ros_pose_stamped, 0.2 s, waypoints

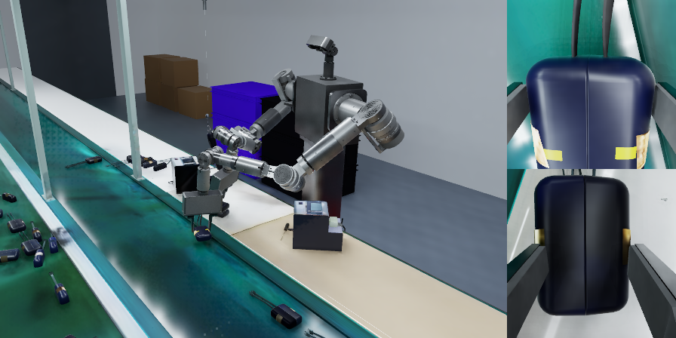R 467 -72 81, 13 -34 -93, -80 -60 10, 40. L 595 96 38, 6 -9 -99, -100 2 -7, 61. Camera 946 1677 876, -32 -88 -34, -94 34 0
right_pose: {position: {x: 0.4674, y: -0.0715, z: 0.0812}, orientation: {x: 0.883, y: -0.431, z: 0.136, w: 0.123}}
right_gripper: {position: 0.0397}
left_pose: {position: {x: 0.5955, y: 0.0962, z: 0.0382}, orientation: {x: 0.698, y: -0.714, z: 0.055, w: 0.009}}
left_gripper: {position: 0.0609}

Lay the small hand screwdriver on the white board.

right_pose: {position: {x: 0.4683, y: -0.0714, z: 0.0940}, orientation: {x: 0.884, y: -0.430, z: 0.139, w: 0.122}}
right_gripper: {position: 0.0365}
left_pose: {position: {x: 0.5964, y: 0.0962, z: 0.0469}, orientation: {x: 0.700, y: -0.712, z: 0.055, w: 0.008}}
left_gripper: {position: 0.0482}
